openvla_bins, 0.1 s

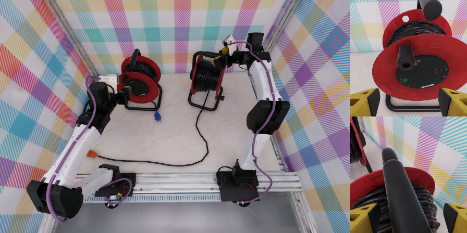R 216 -308 804, -68 -31 66, 62 -72 31, 65. L -256 -132 732, 7 -61 79, 100 6 -5, 59. Camera 858, -1 -50 -86

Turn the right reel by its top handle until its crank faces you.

128 128 128 128 127 128 173 128 128 128 128 128 128 163
